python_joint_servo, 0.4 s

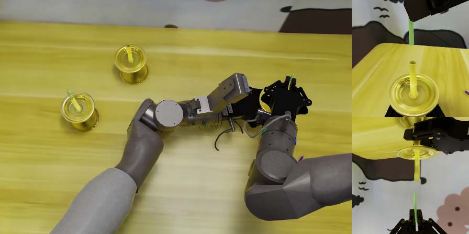R joints 112 19 -143 -115 -48 44 72, 512 -175 184, 85 -27 -44, 30 95 0, 3. L joints -39 -5 41 -35 -11 -12 -46, 517 -176 42, 22 -95 -23, -97 -23 0, 30. Camera 156 33 971, 33 1 -94, 4 -100 0
right.servo_j([1.947, 0.340, -2.504, -2.009, -0.830, 0.772, 1.261])
right.gripper.move(0.003)
left.servo_j([-0.673, -0.081, 0.711, -0.603, -0.196, -0.210, -0.805])
left.gripper.move(0.030)

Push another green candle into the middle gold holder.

right.servo_j([1.927, 0.326, -2.508, -1.996, -0.839, 0.787, 1.264])
right.gripper.move(0.000)
left.servo_j([-0.678, -0.085, 0.711, -0.592, -0.197, -0.215, -0.805])
left.gripper.move(0.019)
